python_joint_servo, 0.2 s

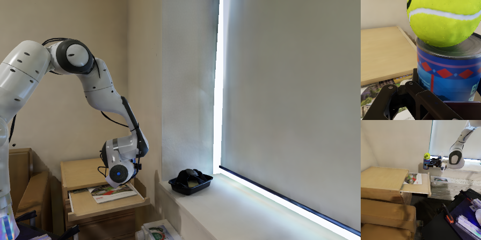R joints -21 33 1 -132 123 111 12, 614 -34 147, 83 52 -20, 53 -85 -1, 74. Camera -381 -818 529, 89 44 -12, 44 -90 1
arm.servo_j([-0.374, 0.581, 0.014, -2.298, 2.153, 1.943, 0.205])
arm.gripper.move(0.074)

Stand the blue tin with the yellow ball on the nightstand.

arm.servo_j([-0.315, 0.616, 0.049, -2.241, 2.162, 1.998, 0.202])
arm.gripper.move(0.033)
